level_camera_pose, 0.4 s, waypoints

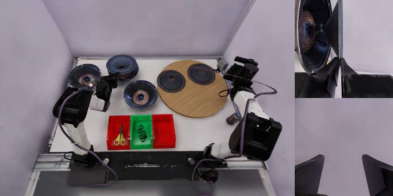R 520 584 541, 37 23 90, 12 -97 20, 70. L -186 717 602, 6 11 99, 1 -99 11, 2. Camera 856, 0 86 51, 100 0 0
R630646385537523590512403520070 L453679400506511599501401511002

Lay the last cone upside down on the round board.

L455682401505509599501400509000
